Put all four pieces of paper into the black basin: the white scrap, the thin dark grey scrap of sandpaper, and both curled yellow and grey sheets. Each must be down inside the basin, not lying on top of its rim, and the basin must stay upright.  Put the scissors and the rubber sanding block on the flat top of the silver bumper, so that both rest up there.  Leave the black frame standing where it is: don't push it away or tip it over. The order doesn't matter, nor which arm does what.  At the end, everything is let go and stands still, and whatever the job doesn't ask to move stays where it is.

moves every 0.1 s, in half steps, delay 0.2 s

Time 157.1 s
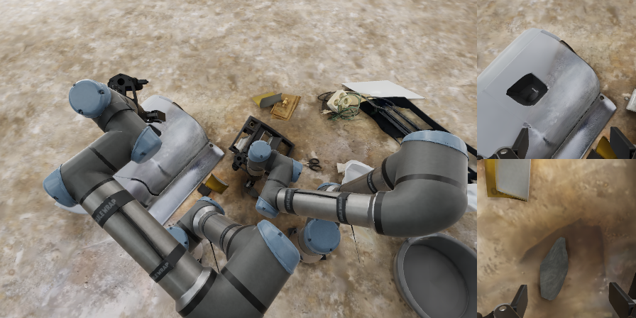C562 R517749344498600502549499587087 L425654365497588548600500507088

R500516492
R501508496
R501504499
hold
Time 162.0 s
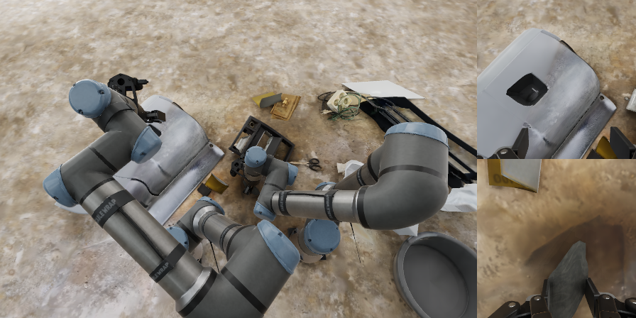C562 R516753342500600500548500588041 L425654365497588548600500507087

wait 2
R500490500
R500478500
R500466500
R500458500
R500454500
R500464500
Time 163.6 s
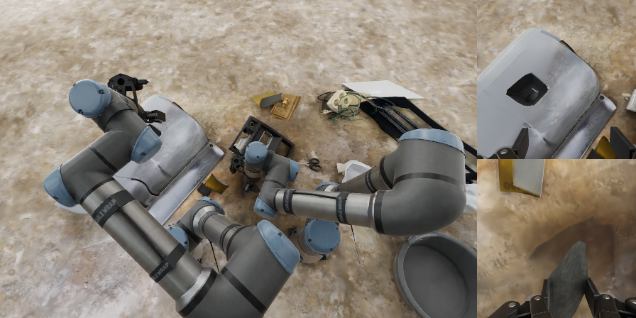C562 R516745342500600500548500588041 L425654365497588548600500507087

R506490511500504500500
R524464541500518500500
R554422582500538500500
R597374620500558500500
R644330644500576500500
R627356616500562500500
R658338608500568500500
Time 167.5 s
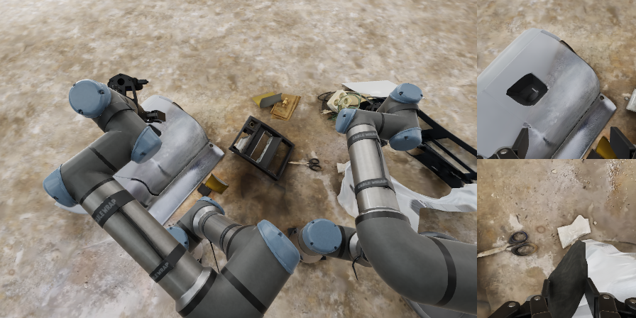C562 R632703362500600500591500458041 L425654365497588548600500507087

R705502321500582500500
R659502350500566500500
R653502331500568500500
R642504314500568500500
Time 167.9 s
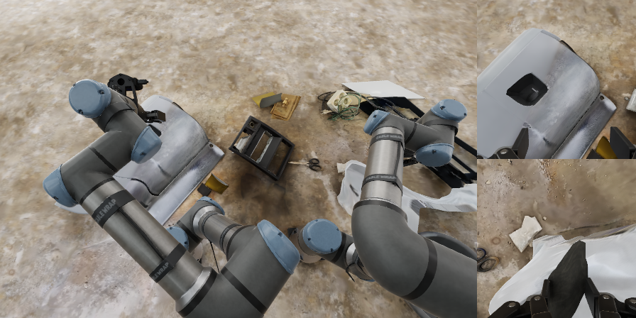C562 R656703344500600500574500432041 L425654365497588548600500507087

R639504288500572500500
R605504330500558500500
R594504322500558500500
R579504319500556500500
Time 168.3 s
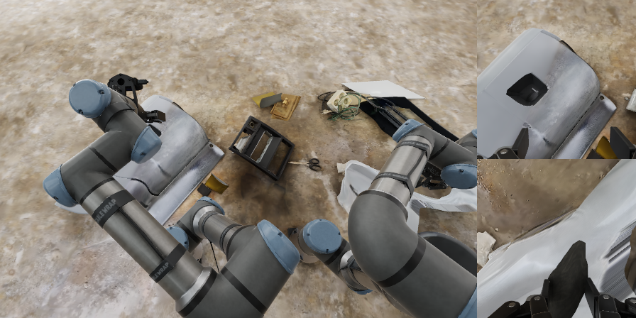C562 R673703322500600500552500414041 L425654365497588548600500507087

R571504313500556500500
R560504316500554500500
R547504332500548500500
R533504360500540500500
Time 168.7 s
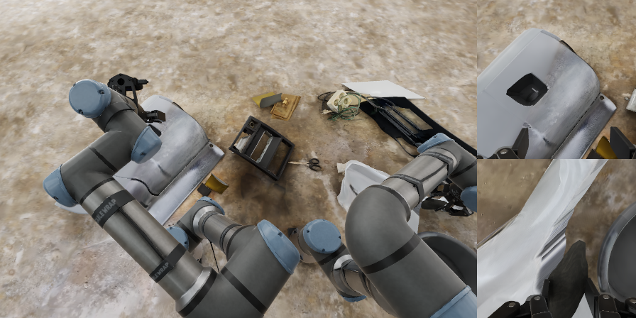C562 R682704301500600500531500405041 L425654365497588548600500507087

R521502397500528500500
R513502434500518500500
R507502462500510500500
R504502482
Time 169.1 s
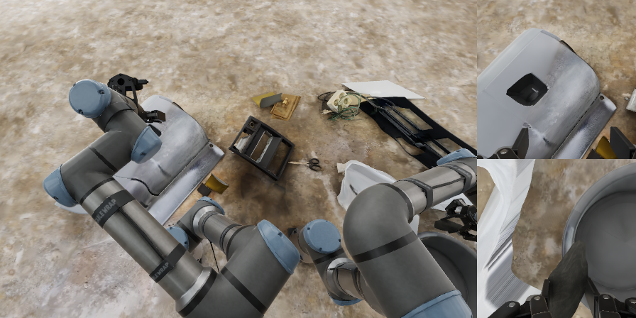C562 R686704285500600500516500401041 L425654365497588548600500507087

R503502492
R501500496
hold
hold
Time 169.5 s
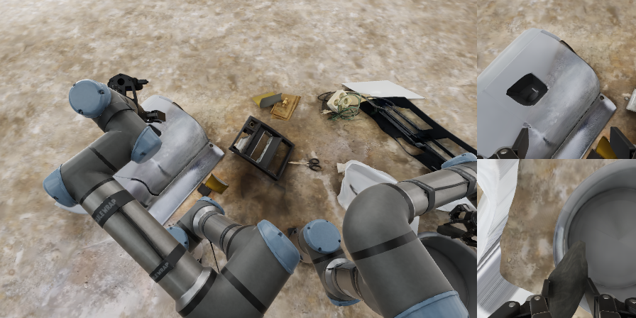C562 R686704282500600500513500401041 L425654365497588548600500507087

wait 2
R511512494500502500500
R542546475500510500500
R582598444500522500500
R616656401500534500500
R636712359500544500500
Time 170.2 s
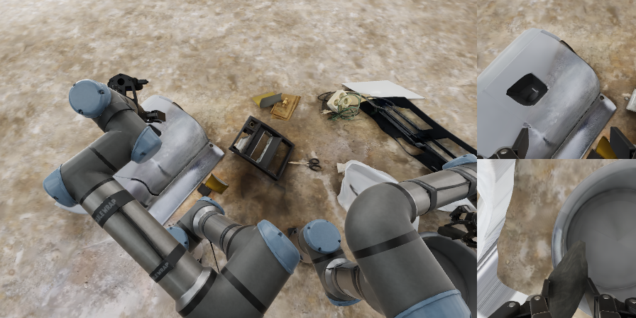C562 R689707280500600500511500401041 L425654365497588548600500507087

R609678377500538500500
R598704352500542500500
R578714340500542500500
R555670371500532500500
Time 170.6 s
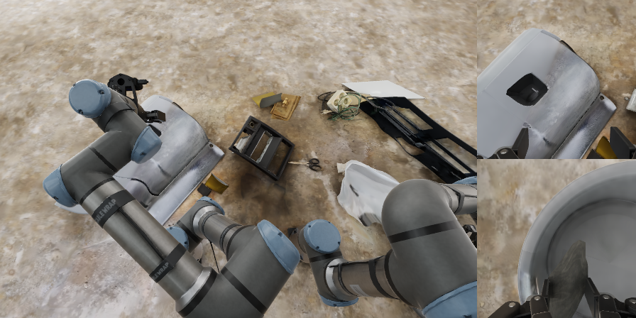C562 R704729266500600500495500400041 L425654365497588548600500507087

R540666373500530500500
R523632398500524500500
R513594428500518500500
R506560455500512500500
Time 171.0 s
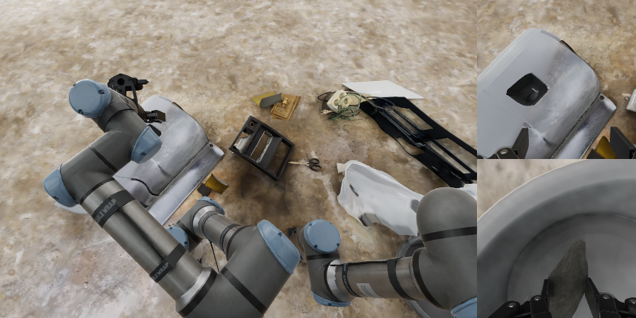C562 R711751250500600500481500402041 L425654365497588548600500507087

R501532476500506500500
R500516489
R500508494
R500504497
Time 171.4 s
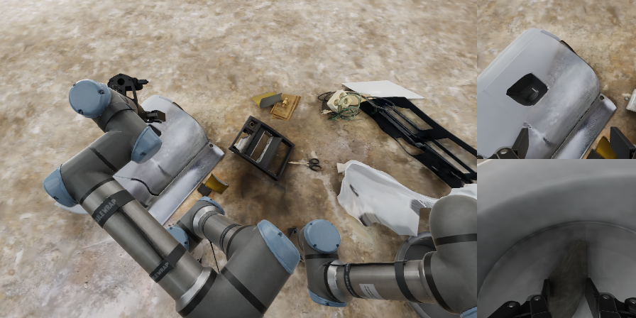C562 R712758244500600500476500403041 L425654365497588548600500507087

hold
hold
hold
hold
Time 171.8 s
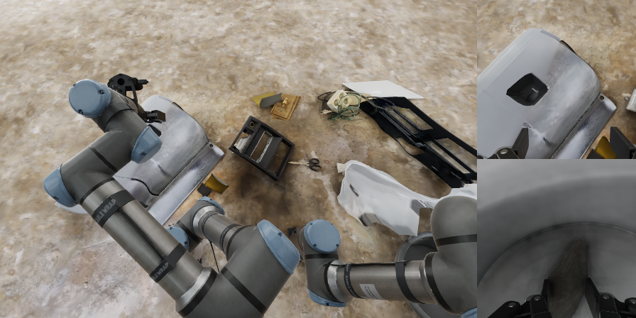C562 R712758244500600500476500403041 L425654365497588548600500507087

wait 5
R500498500500500500516
R500500500500500500516
R500500500500500500516
R500500500500500500516
R500500500500500500506
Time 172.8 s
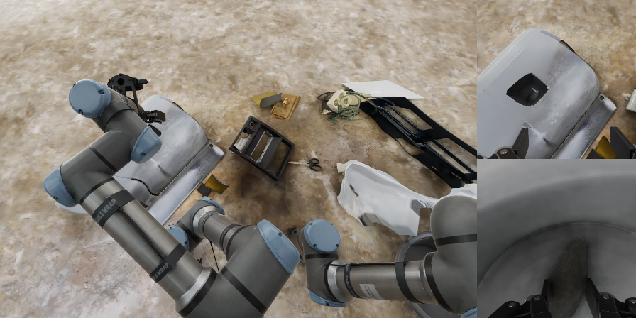C562 R712758244500600500476500403050 L425654365497588548600500507087

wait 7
R500488500
R500476500
R500468500500500500507
R501464499500500500507
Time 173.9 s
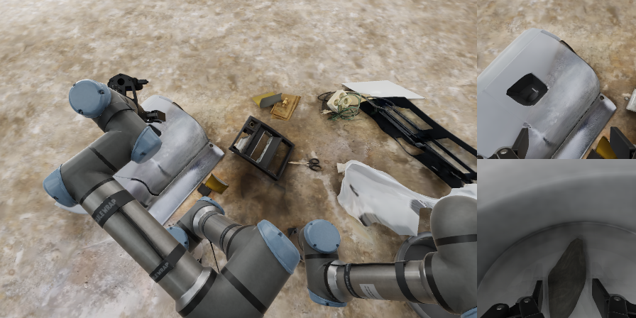C562 R711758244500600500476500403057 L425654365497588548600500507087

R501472499500500500507
R501482499500500500507
R500490500
R500494500
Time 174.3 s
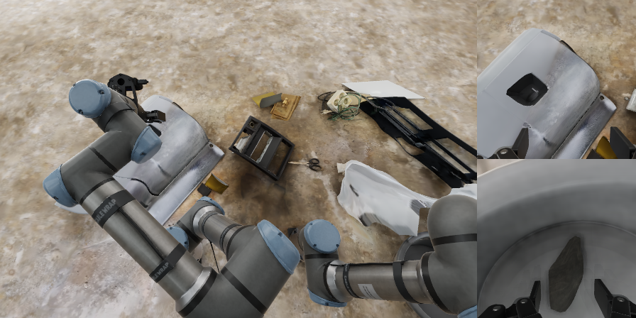C562 R712754244500600500476500403064 L425654365497588548600500507087

hold
hold
hold
hold
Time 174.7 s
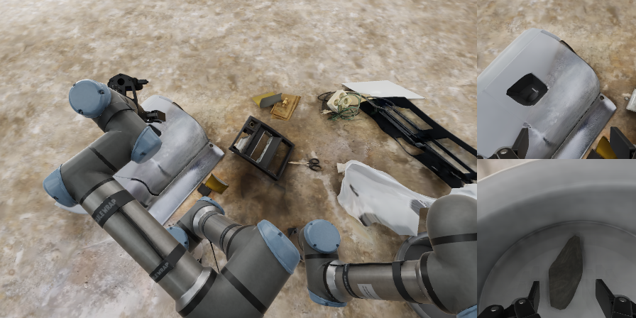C562 R712753244500600500476500403064 L425654365497588548600500507087

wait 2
R501486513500498500500
R499446547500490500500
R490390595500480500500
R473330643501470501500
R447284680501460501500
R450320648501468501500
R426308653500464503500
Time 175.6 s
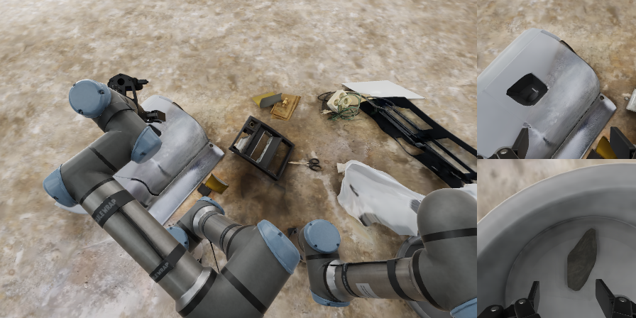C562 R710738256500600500485500401064 L425654365497588548600500507087

R408312643500464503500
R397320631500464503500
R405352606501470501500
R429398571500480500500
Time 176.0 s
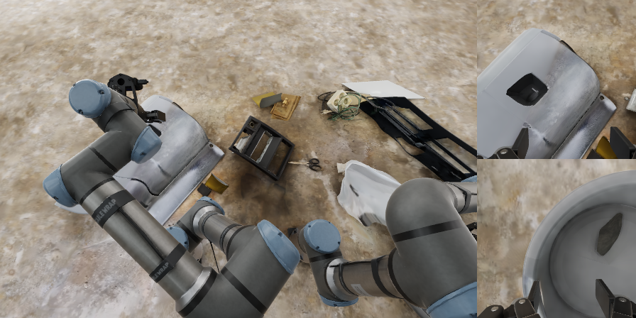C562 R701715275499600500500500400064 L425654365497588548600500507087

R455440542500488500500
R476470521500494500500
R489486511
R496494504
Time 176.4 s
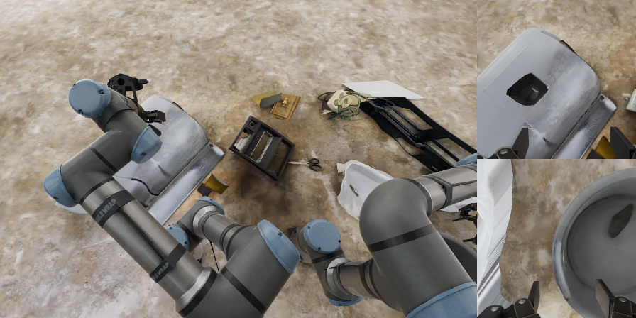C562 R693703283499600500508500400064 L425654365497588548600500507087

hold
hold
hold
hold
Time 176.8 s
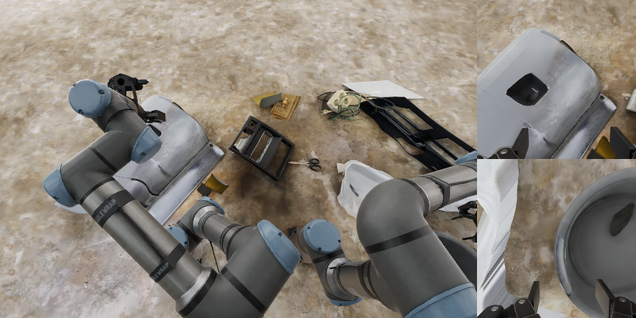C562 R693702284499600500509500400064 L425654365497588548600500507087

hold
R500502506500498500500
R497502525500494500500
R491500554500486500500
R483500590500478503500
R469500627500470503500
R453500663500460503500
R433498694500452503500
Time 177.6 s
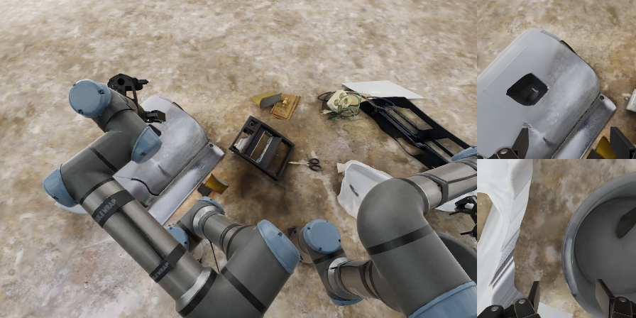C562 R692702291498600500515500401064 L425654365497588548600500507087

R411498719500444503500
R384498737500438503500
R402500685500450503500
R380500691499446504500
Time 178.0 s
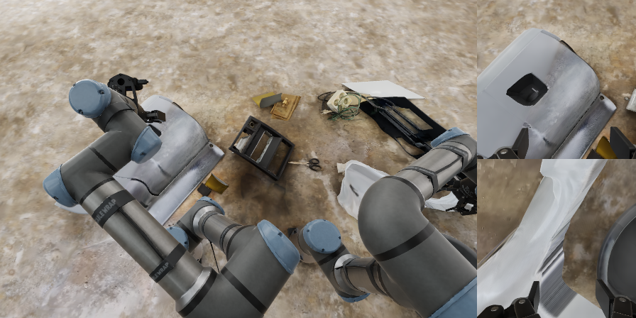C562 R684701315497600500535501406064 L425654365497588548600500507087

R353500695499442504500
R317498710497432503500
R346498665497444503500
R319498664497440503500
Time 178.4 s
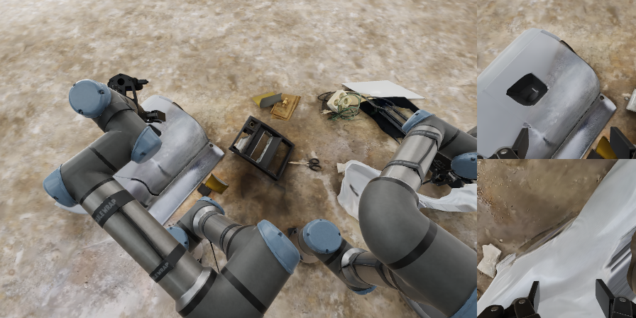C562 R668701340496600498556501417064 L425654365497588548600500507087

R295500657497436503500
R332500620499448501500
R300500620497442503500
R276500610497436503500
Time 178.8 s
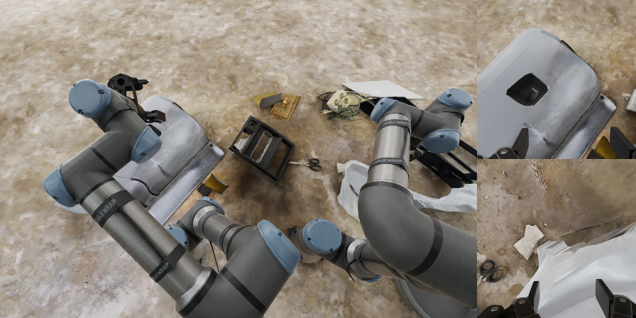C562 R646701360496600496576501435064 L425654365497588548600500507087

R317500583497448503500
R289500575497442503500
R271500562496438501500
R244500549496430501500
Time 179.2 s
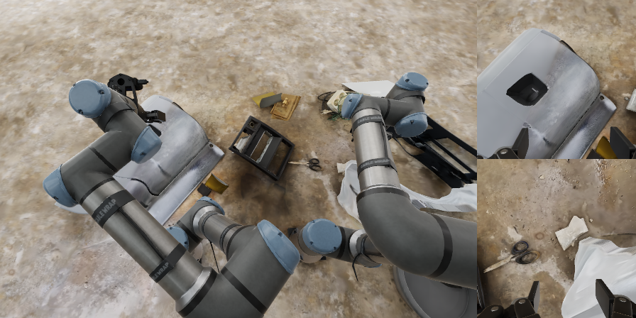C562 R623701373496600495589501454064 L425654365497588548600500507087

R295500532497444500500
R291500517497444500500
R292502501497444500500
R284502487497440500500
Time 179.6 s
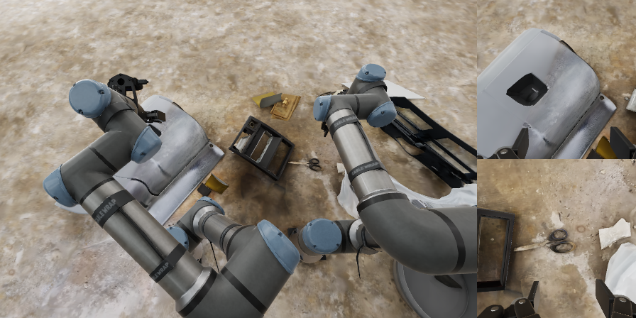C562 R595700379497600492598501479064 L425654365497588548600500507087

R285502474497440500500
R298502464497442500500
R320502456497448500500
R350502455497456500500
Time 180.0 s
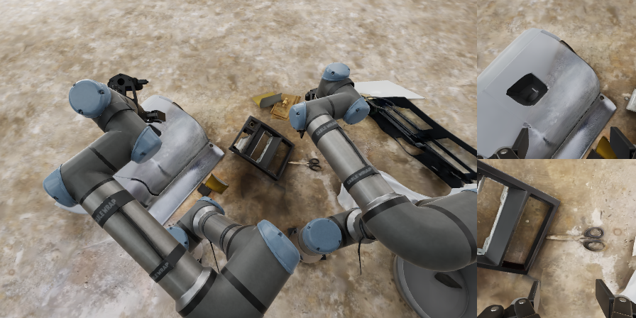C562 R570700378500600491600501503064 L425654365497588548600500507087

R383502459497466500500
R417502467497476500500
R448502479497484500500
R470502487500490500500
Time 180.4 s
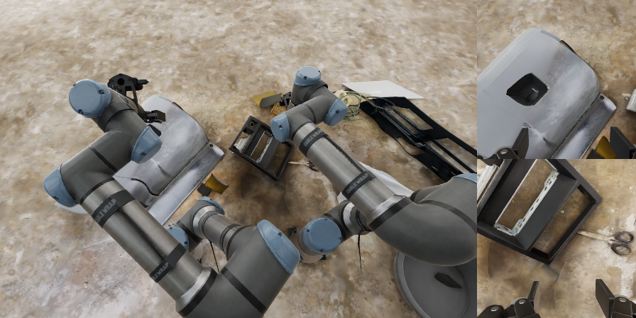C562 R552700373501600490598501521064 L425654365497588548600500507087

R486500491
R493500496
hold
hold
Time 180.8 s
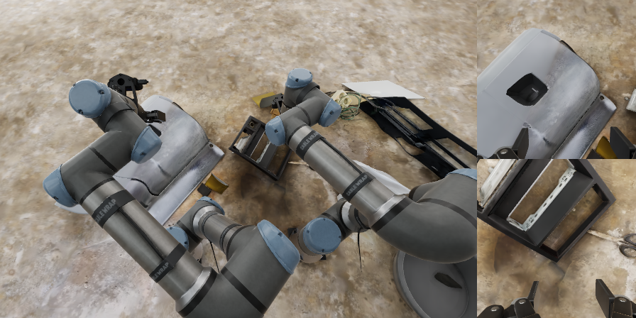C562 R549700371501599490597501524064 L425654365497588548600500507087

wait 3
R482508504497496500500
R424530514494482497500
R339564520490464496500
R247604512484444493500
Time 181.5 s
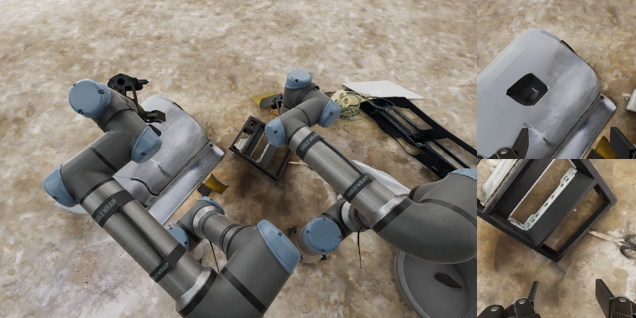C562 R547701372502599490597501526064 L425654365497588548600500507087

R275594507487450493500
R224628478486440491500
R292600476490454493500
R253632442487444490500
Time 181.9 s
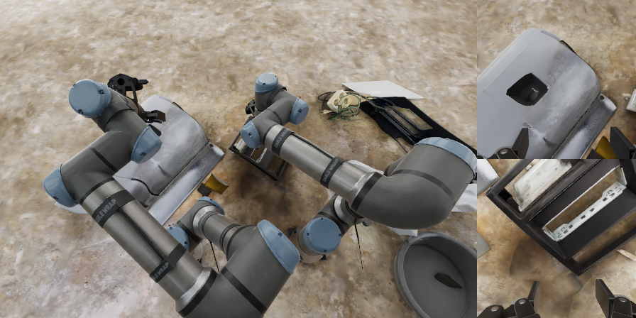C562 R521712373507599485589500545064 L425654365497588548600500507087

R313602449490458493500
R285630418489450491500
R342600432493464493500
R335612413492460492500
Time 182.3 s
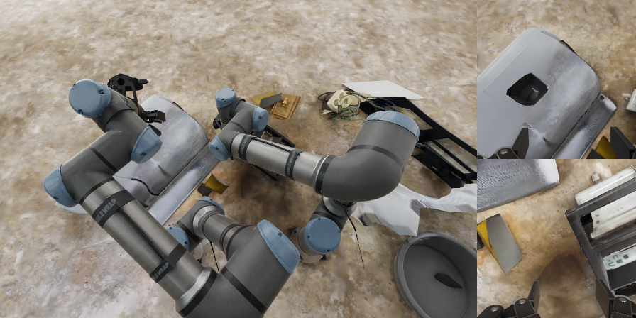C562 R495726368514598483578500563064 L425654365497588548600500507087

R364596421493466493500
R400572439494476494500
R436548459497484497500
R465528476499492499500
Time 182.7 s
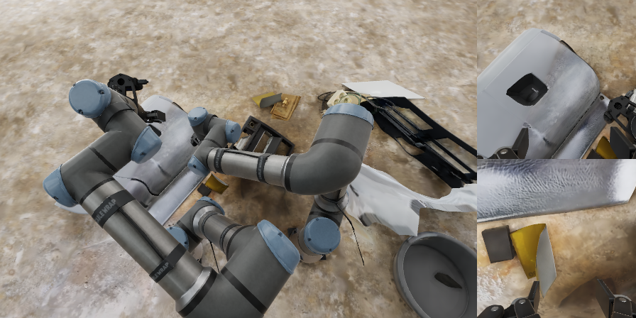C562 R476738358520597483567500574064 L425654365497588548600500507087

R482514487
R490508496
R494504497
hold
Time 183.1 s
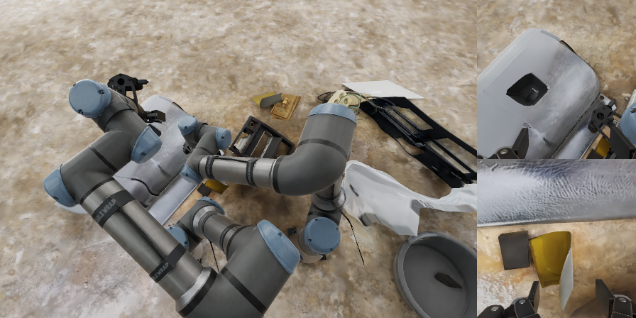C562 R472741356521596483564500577064 L425654365497588548600500507087

hold
hold
hold
hold
